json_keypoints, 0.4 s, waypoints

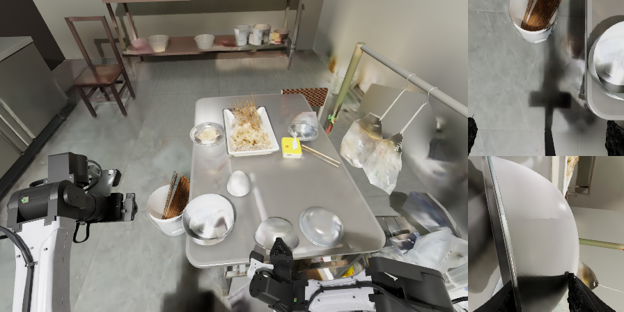R 238 -108 104, 96 -14 -22, 22 0 97, 32. L 275 353 315, 46 -1 -89, 1 -100 2, 94. Camera -50 48 838, 69 -3 -72, -6 -100 -2
{"right": {"points": [122.1, -90.7, 130.7, 231.9, -108.0, 78.5, 243.7, -108.2, 129.5]}, "left": {"points": [220.3, 354.0, 422.0, 275.7, 295.7, 316.2, 274.7, 409.7, 314.4]}}

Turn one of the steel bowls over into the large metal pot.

{"right": {"points": [180.1, -87.7, 175.8, 294.2, -97.7, 138.0, 299.4, -99.0, 162.3]}, "left": {"points": [220.3, 354.0, 422.1, 275.7, 295.7, 316.3, 274.7, 409.7, 314.5]}}
